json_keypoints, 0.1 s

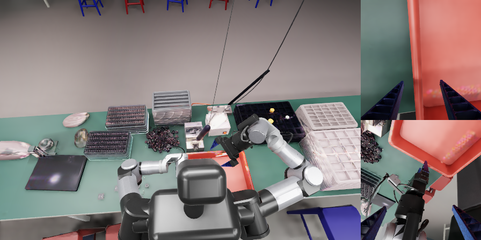R 285 -165 362, 0 49 -87, -86 -44 -25, 99. L 270 -14 103, 14 -13 -98, -1 -99 13, 58. Camera -107 40 1315, 56 -2 -83, -7 -100 -2
{"right": {"points": [285.1, -224.4, 466.5, 337.0, -139.4, 376.9, 233.9, -191.5, 347.1]}, "left": {"points": [253.7, 2.4, 220.4, 269.6, -52.4, 107.8, 270.3, 25.1, 97.4]}}

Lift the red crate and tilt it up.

{"right": {"points": [285.8, -223.9, 467.0, 338.9, -139.7, 376.9, 232.4, -188.9, 348.9]}, "left": {"points": [254.4, 3.4, 214.9, 270.6, -48.0, 102.0, 270.8, 22.7, 92.3]}}
